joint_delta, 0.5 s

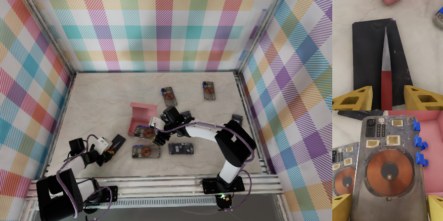R joints 39 100 54 -8 -27 -24, 270 12 74, 12 68 -72, 96 -26 -9, 72. L joints 18 68 13 -11 40 54, 214 261 19, 47 -52 -71, -72 -70 3, 31. Camera -123 7 965, 51 -6 -86, -8 -100 2

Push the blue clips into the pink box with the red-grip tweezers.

R504489501529489502483 L494502495516486494501
